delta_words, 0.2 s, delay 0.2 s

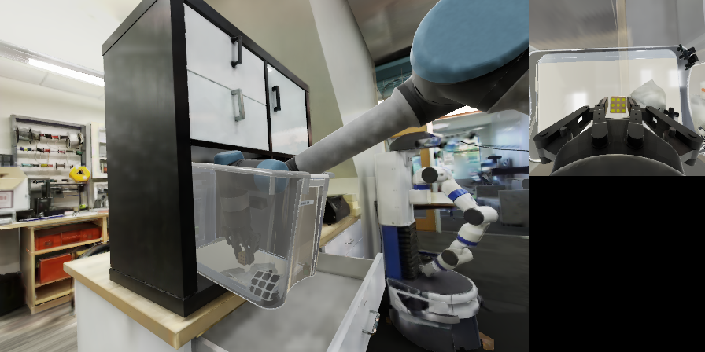R -72 204 635, 6 95 29, 77 14 -62, 37. Camera 281, 0 -4 100, 100 6 0

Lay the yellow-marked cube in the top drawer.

R right 1 up 8 tipaway 0 close 37
